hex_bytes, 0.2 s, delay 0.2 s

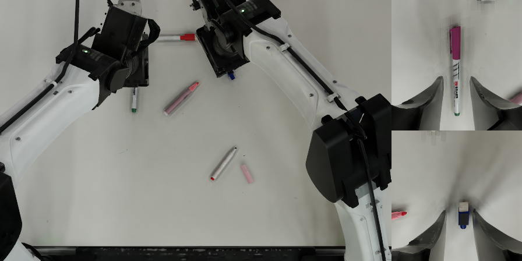R 65 736 283, -13 97 23, 88 1 47, 31. L -133 714 259, 2 88 48, 100 -1 -2, 31. Camera 752, 0 98 19, 100 0 0

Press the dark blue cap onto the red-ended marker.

7F68007FD800800800A356F58DE76779A7E78CB336
